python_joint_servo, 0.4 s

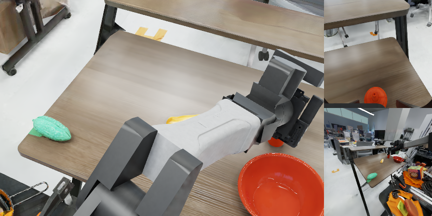R joints -14 157 129 -7 0 0, 663 -161 63, 80 -19 -57, -24 -97 0, 65. Camera 98 -190 698, 58 31 -75, 47 -88 0
arm.servo_j([-0.239, 2.734, 2.245, -0.117, 0.000, 0.001])
arm.gripper.move(0.065)

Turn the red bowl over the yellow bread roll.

arm.servo_j([-0.237, 2.469, 2.067, -0.190, 0.000, -0.042])
